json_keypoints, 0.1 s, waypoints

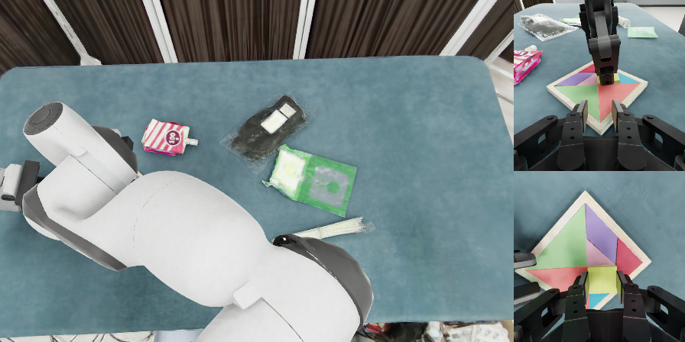R 453 292 32, -11 -16 -98, 18 -97 14, 31. L 453 380 27, 9 -89 -45, -100 -10 0, 29. Camera 241 -13 833, 37 4 -93, 10 -100 0
{"right": {"points": [466.5, 311.5, 150.1, 448.7, 317.3, 28.8, 457.8, 267.3, 35.9]}, "left": {"points": [442.4, 487.3, 80.4, 428.5, 378.0, 26.9, 477.8, 382.9, 27.0]}}

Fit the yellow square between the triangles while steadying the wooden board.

{"right": {"points": [459.6, 300.0, 149.9, 451.2, 299.1, 29.8, 454.6, 279.4, 31.4]}, "left": {"points": [439.2, 488.6, 69.2, 426.3, 379.5, 15.1, 475.5, 384.8, 15.1]}}
